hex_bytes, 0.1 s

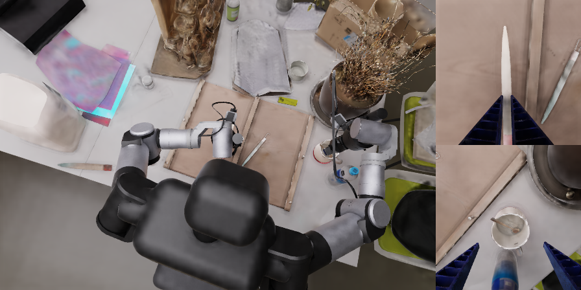R 478 1174 320, -8 98 17, 90 0 43, 102. L 49 1236 361, 12 94 31, 96 -3 -28, 14. Camera 1318, 0 96 26, 100 0 0

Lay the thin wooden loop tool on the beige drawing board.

8008008008008008000037F38A78037E47EE87BFFF
